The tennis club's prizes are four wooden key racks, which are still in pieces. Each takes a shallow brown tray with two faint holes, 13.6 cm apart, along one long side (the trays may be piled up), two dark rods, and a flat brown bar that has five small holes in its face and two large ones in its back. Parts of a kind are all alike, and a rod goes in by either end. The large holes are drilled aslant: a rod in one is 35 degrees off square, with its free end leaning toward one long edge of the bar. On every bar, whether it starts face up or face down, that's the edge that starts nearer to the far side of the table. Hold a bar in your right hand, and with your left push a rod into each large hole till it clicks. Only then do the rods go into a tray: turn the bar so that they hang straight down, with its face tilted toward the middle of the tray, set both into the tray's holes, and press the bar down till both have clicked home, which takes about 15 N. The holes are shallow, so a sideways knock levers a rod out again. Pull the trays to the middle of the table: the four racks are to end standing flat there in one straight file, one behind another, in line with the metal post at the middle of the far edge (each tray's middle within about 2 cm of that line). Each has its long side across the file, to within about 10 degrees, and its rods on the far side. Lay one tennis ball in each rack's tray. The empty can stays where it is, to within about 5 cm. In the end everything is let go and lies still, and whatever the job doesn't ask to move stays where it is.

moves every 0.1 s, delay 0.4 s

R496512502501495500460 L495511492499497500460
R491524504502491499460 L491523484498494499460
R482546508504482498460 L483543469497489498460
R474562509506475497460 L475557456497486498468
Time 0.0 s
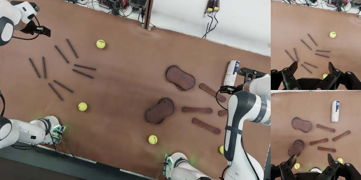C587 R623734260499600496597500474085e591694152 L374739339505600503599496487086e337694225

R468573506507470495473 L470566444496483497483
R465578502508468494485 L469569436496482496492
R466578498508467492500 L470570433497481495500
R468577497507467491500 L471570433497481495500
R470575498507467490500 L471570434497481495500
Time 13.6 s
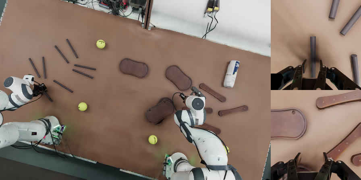C587 R600843250508600506568499427062e587697163 L317861267512598487576499565037e327694225

R559501472497537504500
R549507477497532503500
R532512488497522502500
R519517496497515501500
R509515503497508500500
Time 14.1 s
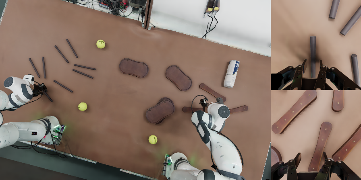C587 R629842236501600502521502402062e593696158 L317861267512598487576499565037e327694225

R506511507498505499500
R506506511499503498500
R507503513
R506501513
R506501513
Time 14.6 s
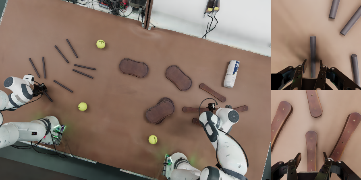C587 R639846228498600500498500400062e596696159 L317861267512598487576499565037e327694225

R505502512
R505503508
R504503504
R503502500
R502500499
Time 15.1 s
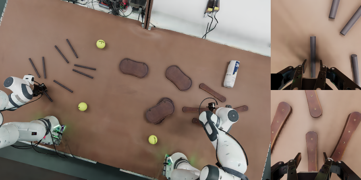C587 R639846229499600500496500400062e596697160 L317861267512598487576499565037e327694225

R501498498
R500497498
R499497498
R498497499
R498497499
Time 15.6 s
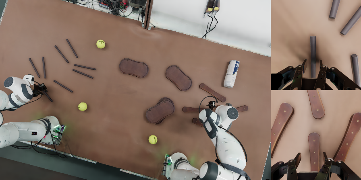C587 R640847231500600499495499400062e597698164 L317861267512598487576499565037e327694226

R498497499
R499497499
R499497498
R499497498
R499497498
R499498498
R499499498
R498500497
R498500497
R498500497
R499500498
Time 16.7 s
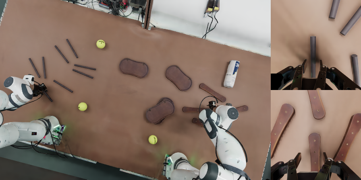C587 R641847232500600500495500400062e597698163 L317861267512598487576499565037e327694226

hold
hold
hold
hold
R500505499
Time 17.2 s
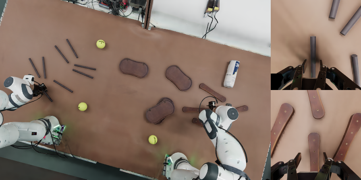C587 R640847231500600500496500400062e596698163 L317861267512598487576499565037e327694226

R500509499
R500516499
R501523500
R502528501
R502533503
R502533504
R502532505
R503528506
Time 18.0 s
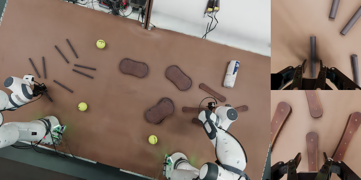C587 R640848229500600499495499400062e597698163 L317861267512598487576499565037e327694226

R503525506
R504521507
R504519508
R504518508
R504517508
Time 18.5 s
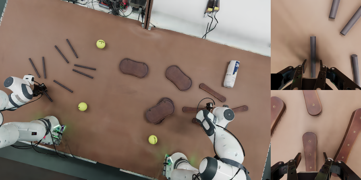C587 R639855228500600498495498400062e598700168 L317861267512598487576499565037e327694226

R504516508
R504516508
R504515509
R504514509
R504513509
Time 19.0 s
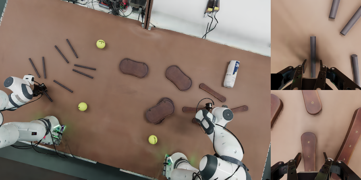C587 R639858228500600498495498400062e598702170 L317861267512598487576499565037e327694226

R504513509
R504513509
R504512507
R504510505
R503506503
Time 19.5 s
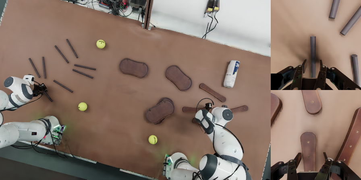C587 R639858228500600499495499400062e598702171 L317861267512598487576499565037e327694226

R501502502
hold
R499496499
R499496499
R498496498
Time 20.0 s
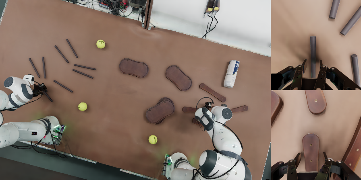C587 R640862230500600499495499400062e599705175 L317861267512598487576499565037e327694226

R498496498
R498496498
R498496498
R498496498
R498496498
R498497498
R498498497
R498499496
R498500497
R499500498
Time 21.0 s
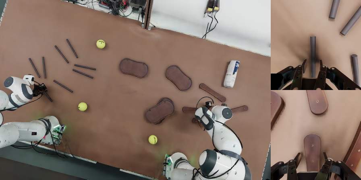C587 R640862231500600500495500400062e599705175 L317861267512598487576499565037e327694226

hold
hold
hold
R501500500499499500460 L500500500500500500464
R501500500499499500460 L500500500500500500464
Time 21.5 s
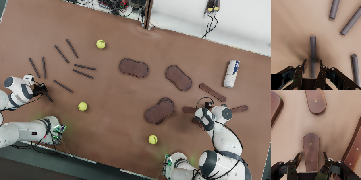C587 R640861230500600500495500400062e599704175 L317861267512598487576499565037e327694226

R501500500499499500460 L500500500500500500465
R501500500499500500460 L500500500500500500481
R501500501500500500460 L500500500500500500487
R501500501500500500460 L500500500500500500487
R501500501500500500460 L500500500500500500487
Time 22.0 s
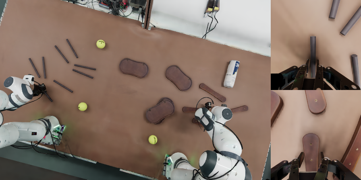C587 R640862230500600499495499400044e599704174 L317861267512598487576499565017e327694226

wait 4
R500488501 L501490504
R499477502500499500490 L502479508
R487454507500495502490 L514458516501506499490
R476435512500491503490 L527438521503511496490
R458427520501487505490 L546429522506518495490
